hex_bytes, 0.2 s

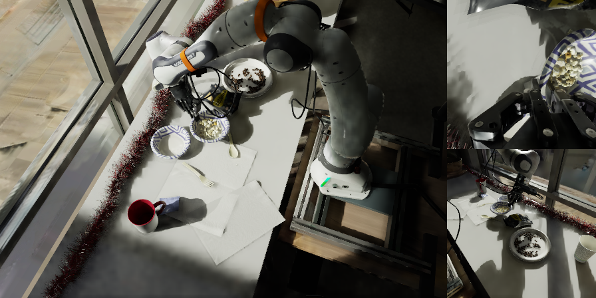R -100 1121 807, 35 88 -31, 73 -47 -50, 14. Camera 1179, 1 86 51, 100 -1 0

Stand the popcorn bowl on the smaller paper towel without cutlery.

7FD7F98078067FA7FFD90
